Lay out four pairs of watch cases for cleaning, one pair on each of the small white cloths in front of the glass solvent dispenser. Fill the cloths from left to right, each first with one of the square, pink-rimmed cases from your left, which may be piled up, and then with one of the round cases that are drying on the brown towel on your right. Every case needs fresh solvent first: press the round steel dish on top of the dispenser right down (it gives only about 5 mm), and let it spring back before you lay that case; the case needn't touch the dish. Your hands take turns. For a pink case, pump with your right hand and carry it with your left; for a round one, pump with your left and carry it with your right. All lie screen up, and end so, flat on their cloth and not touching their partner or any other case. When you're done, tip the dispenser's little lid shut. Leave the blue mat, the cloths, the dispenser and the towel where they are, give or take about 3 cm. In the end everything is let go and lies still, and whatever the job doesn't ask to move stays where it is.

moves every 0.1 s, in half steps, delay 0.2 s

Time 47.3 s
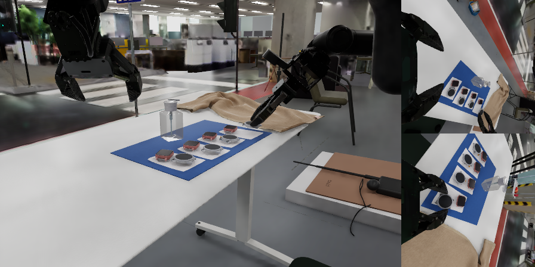C518 R540570486436576513516497599050e661498478 L451537411498577564600500503095e498470303

R487510498 L501494504
R487498503 L503496503
R491494502
R494494502
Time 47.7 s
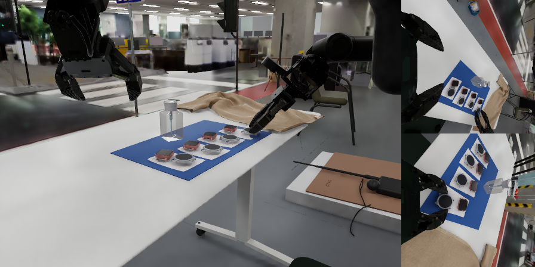C518 R539573486435575513516497599050e660499477 L451536412498577564600500503095e498470303

R493494504
R493494504
R494494502
R494494502
R493494504
R493492504500500503514
R494492502500500503514
R491478502501500502512
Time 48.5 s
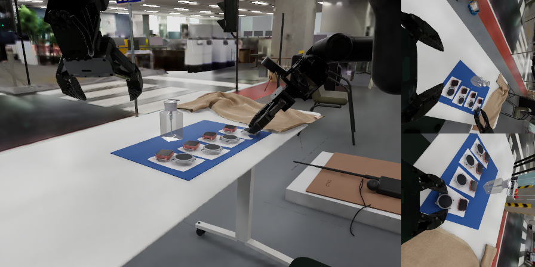C518 R540573486435575513516497599052e660499477 L451536412499577564600500502095e498470303

R489462502500500503505
R461446504501500510460
R437442507503500516460
R401442501503502521460
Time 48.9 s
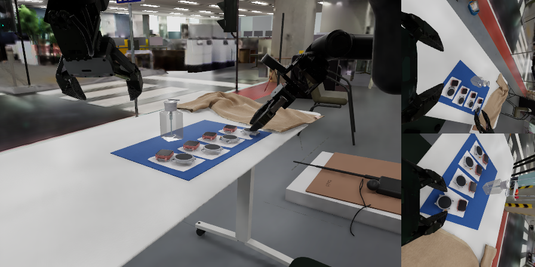C518 R538569486435575513516497599056e658500477 L451536412499577564600500502095e498470303

R378446497504502526468
R367450496502500527480
R366452494501500528490
R365454497504502529500
